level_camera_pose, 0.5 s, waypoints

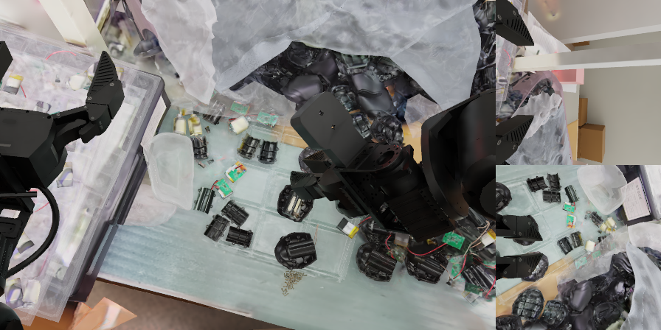R 89 698 208, -32 90 31, 68 -1 73, 22. L -210 493 297, 9 29 95, 99 1 -10, 108. Camera 750, 0 95 30, 100 0 0
R522675302468590531568499573022 L447623324509529595599501490108

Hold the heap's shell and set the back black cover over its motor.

R495676293493597523596500528030
